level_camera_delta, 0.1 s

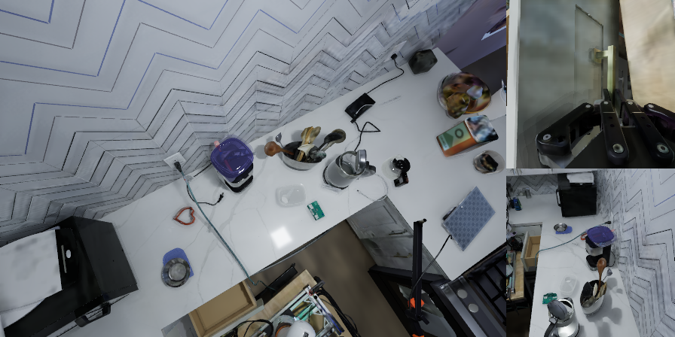R -89 1494 -409, 6 73 68, 39 61 -69, 12. Camera 1348, 0 95 30, 100 0 0

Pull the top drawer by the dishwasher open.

R511501482497500500488
